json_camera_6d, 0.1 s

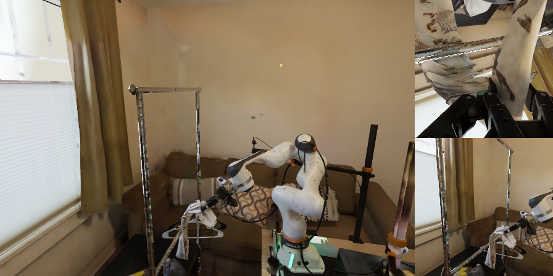R -25 406 1317, -79 55 -26, 19 -18 -97, 35. Camera 1189, 0 -98 -22
{"arm": {"position": [-0.025, 0.406, 1.317], "rotation": [0.581, 0.813, -0.036, 0.190, -0.178, -0.965], "gripper": 0.035}}

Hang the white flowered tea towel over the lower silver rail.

{"arm": {"position": [-0.016, 0.449, 1.326], "rotation": [0.627, 0.778, -0.019, 0.194, -0.180, -0.964], "gripper": 0.000}}
